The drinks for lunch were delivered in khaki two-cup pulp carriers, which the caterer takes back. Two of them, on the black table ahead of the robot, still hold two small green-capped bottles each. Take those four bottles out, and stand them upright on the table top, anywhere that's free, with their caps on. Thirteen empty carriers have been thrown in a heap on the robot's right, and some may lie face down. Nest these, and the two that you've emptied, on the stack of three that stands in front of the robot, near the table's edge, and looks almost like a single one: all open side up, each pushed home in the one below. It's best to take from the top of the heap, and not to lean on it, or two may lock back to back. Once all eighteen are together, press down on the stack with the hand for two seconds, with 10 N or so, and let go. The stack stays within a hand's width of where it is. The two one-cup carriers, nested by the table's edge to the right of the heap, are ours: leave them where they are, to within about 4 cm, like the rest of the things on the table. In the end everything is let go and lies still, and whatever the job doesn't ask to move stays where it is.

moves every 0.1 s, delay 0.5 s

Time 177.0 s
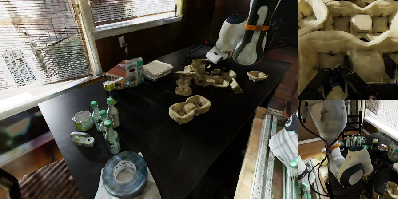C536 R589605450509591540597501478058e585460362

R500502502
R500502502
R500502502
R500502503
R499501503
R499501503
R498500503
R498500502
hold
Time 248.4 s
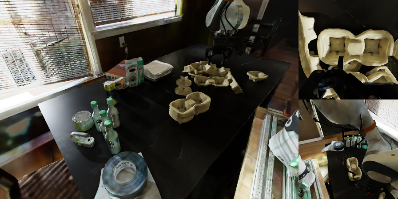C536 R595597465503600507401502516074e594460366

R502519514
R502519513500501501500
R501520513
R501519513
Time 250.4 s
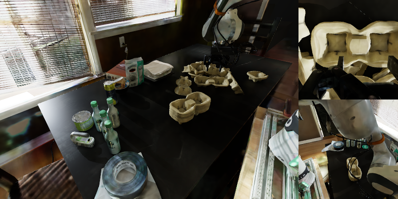C536 R597608471502600507402501519074e592469376

R500498498
R500498498
R500498498
R500498498
R500498498
R500499498
R500499497
R501500497
R501500497
R500500498
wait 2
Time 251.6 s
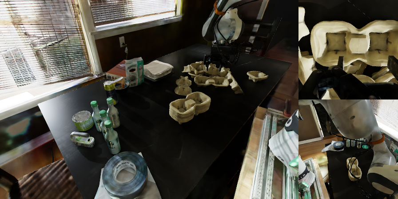C536 R597608471502600508402501519074e592469376

hold
R501509501497500501500
R501519503493500502500
R502533505487500504500
R502546511482499505500
R503541515486499504500
R502545517491499502500
R499547515495500501500
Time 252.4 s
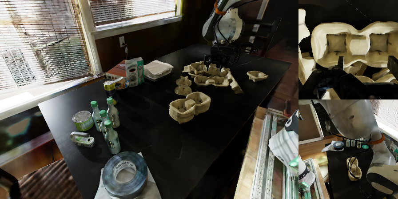C536 R597608470502600507402501519074e592469377

R496545510496500501500
R495541508
R497536509
R499532509
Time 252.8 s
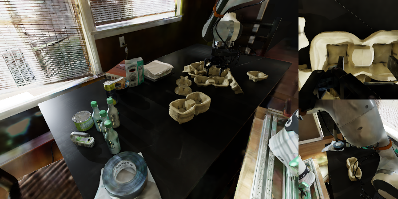C536 R599617470498600492402500519074e593476383

R500524511
R500518511
R499513512
R499511511
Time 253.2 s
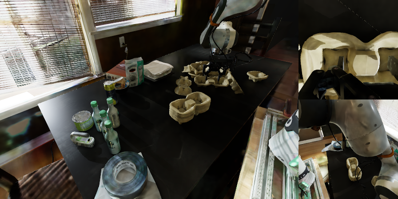C536 R598627469498599489402500519074e593483388

R499511511501500501460
R500511510501500501460
R500511509501500500460
R501509506501500500460
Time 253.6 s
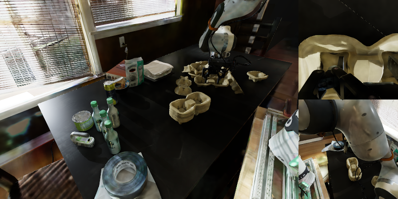C536 R598631469498599488402500519074e593486390

R500507504501500500460
R500508502500500500460
R500498502500499500460
R500489502
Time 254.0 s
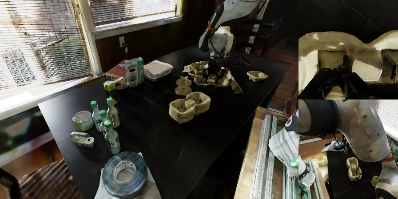C536 R597631470497599489402499519057e593486391

R500476501
R501463499
R501452496
R502443492
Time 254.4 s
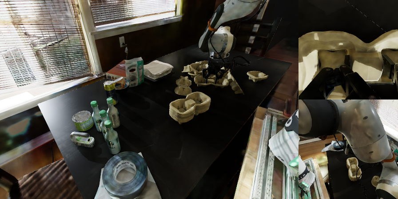C536 R597631471497599489402499519055e593487391

R502440488
R503441484497499498490
R503456481497500497490
R504471479497500497490
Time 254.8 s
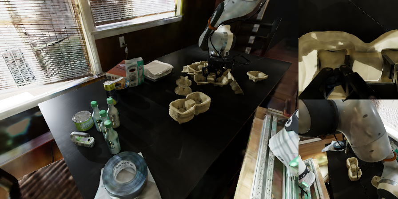C536 R597627474496600491402498519055e594485390

R504484478496500496490
R505491478496500496490
R505492480496501496490
R505491482497501496490
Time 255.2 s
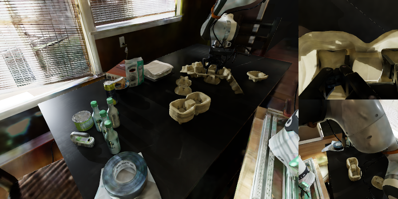C536 R597615477494600492402496519055e594479387

R503490485498501497490
R501490490
R500493494
R500496497
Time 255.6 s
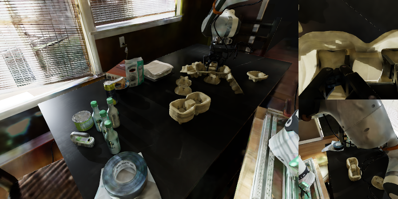C536 R597612475495599491402497518055e595476384

R501500500
R501502501
R500503502
R500503503
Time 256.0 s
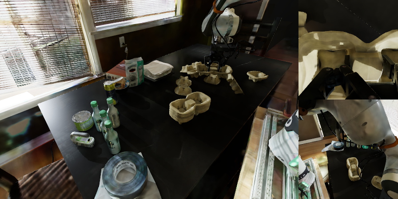C536 R597610472498599490402500519055e594474382

R500503503
R500503503
R500503503
R500503503
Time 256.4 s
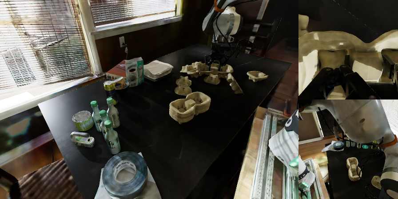C536 R598608470498599489402500519055e594473381

R500503503
R500502503
R500502504
R500501504
R499501504
R499500504
R500500503
R500500502
hold
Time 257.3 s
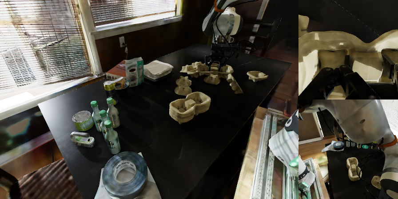C536 R598609470498599489402500519055e594473381

hold
hold
R495499493499498500490
R489498485499495500490
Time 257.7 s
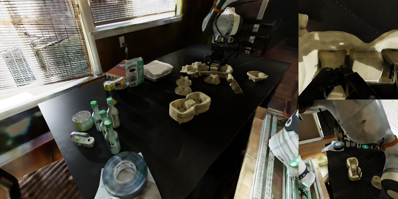C536 R598609471498599489402500519055e594474382

R481496473499492500490
R475493461499489500490
R473490455499488500490
R472486450499488500490
R472483448499487500490
R473483446499487500490
R481485456500490501490
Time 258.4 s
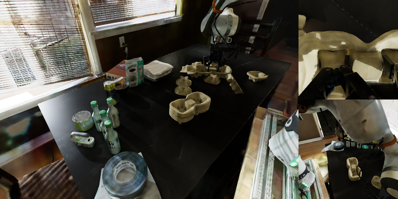C536 R594610468499599488401501514055e593473380

R482486456500490501490
R482486455499490501490
R479486451499488500490
R483488459499491500490
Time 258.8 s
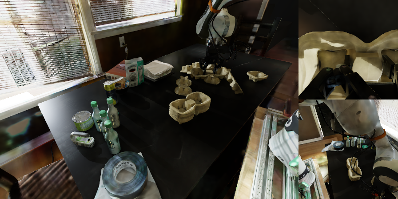C536 R586609459501599487400502504055e591469376

R481487458499490501490
R480487456499490501490
R478487452499489500490
R484488460500491500490
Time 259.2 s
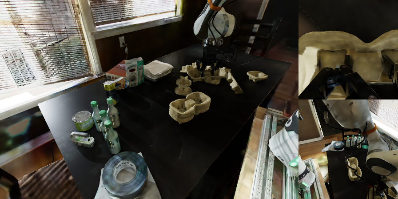C536 R578607448503599485400502493055e590464369

R482488458500491501490
R482488456499491501490
R479487452499490500490
R484488460499492500490
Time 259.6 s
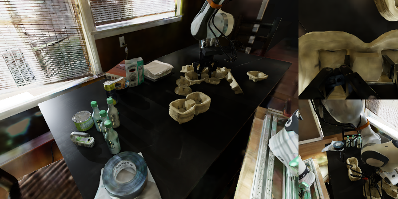C536 R571605438505599484402502483055e589460364

R483488459499492500490
R483488457499491500490
R480487452499490500490
R486488459499493500490
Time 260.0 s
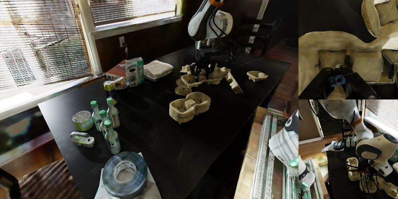C536 R565603429506598483404502473055e589457359

R485488458498492500490
R485488456498491500490
R482488452497490500490
R488489460498492499490
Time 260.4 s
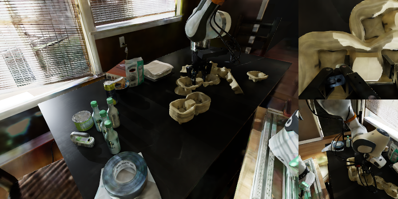C536 R559602421508598483406501465055e590455355

R489494459497492499490
R489500459497492499490
R495512466497494499490
R499523474498497499490
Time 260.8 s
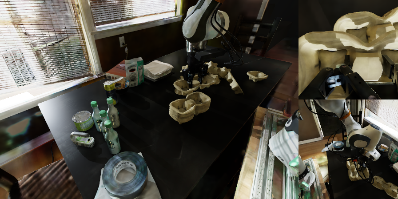C536 R551600412509598483410500456055e590453351

R503521483
R504523489
R503523492
R502522492
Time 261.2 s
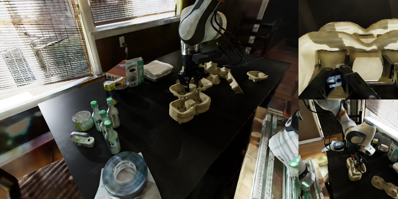C536 R545601402511598482415500448055e589453348

R501522492
R500520492
R500518492
R499515493
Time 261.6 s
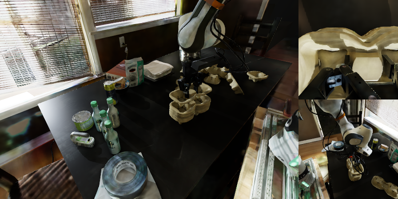C536 R545607399512598482416501446055e586454350

R499509494
R499508494
R499508495
R498509495
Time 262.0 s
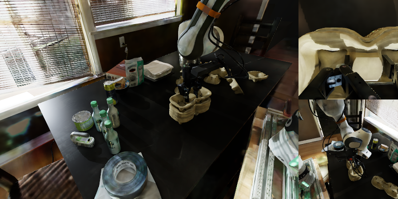C536 R546613399513598482415501447055e583457352

R499510495
R499508496
R499506496
R499504497499500502519
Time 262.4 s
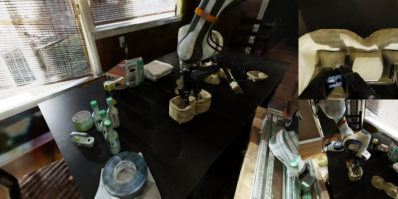C536 R546615398513598482415501447055e581458354

R499503497499500502519
R499503497499500502519
R499503496499501501512
R500502496
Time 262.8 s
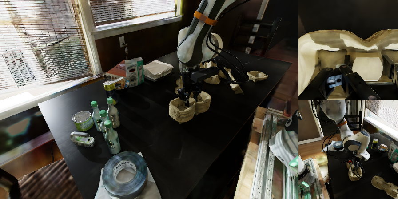C536 R546617398513598482415501447055e580459355

R500501497
hold
hold
hold
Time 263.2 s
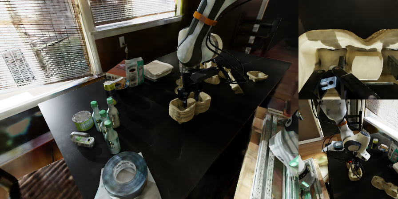C536 R546618398512598482415500447074e580459355

hold
R500488500
R499478501
R499466504500503499500
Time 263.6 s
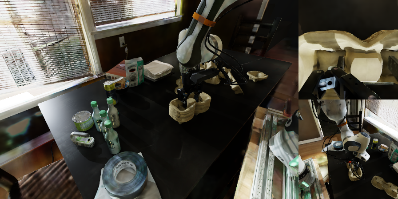C536 R546618397512598481415500447074e580459355

R499455506500506497500
R501457509501514494509
R502464511503519491509
R504475514504523489505
R505483515504524488500
R505490519504525487500
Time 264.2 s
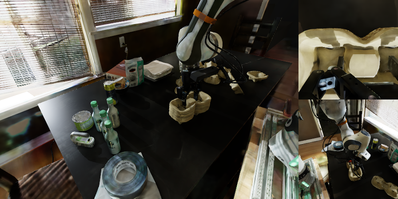C536 R544615398510598481415499448074e581458354

R504493523505525486500
R503497526505525486500
R503501528505525486500
R503503530506525485500
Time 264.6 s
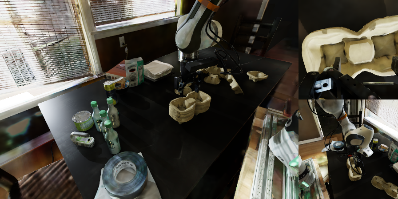C536 R543606402511598482405505468083e584455350

R503503531506525485500
R503503531506525485500
R503502531507525485500
R503502531507525485500
